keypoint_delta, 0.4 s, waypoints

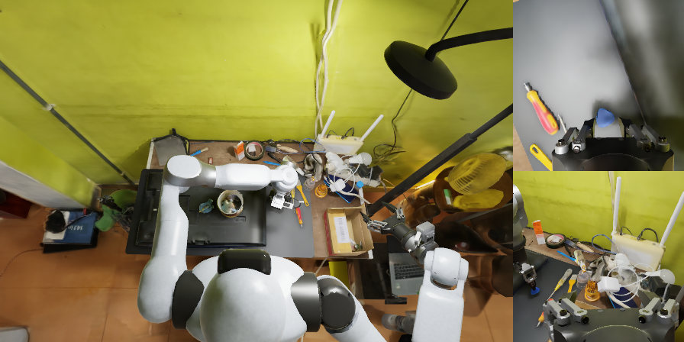R 421 957 291, -32 58 75, 91 -2 41, 90. L 109 1197 376, 0 100 -1, -94 0 34, 36. Camera 1235, 1 91 41, 100 -1 0

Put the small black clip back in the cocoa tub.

L448452528502500473497500532
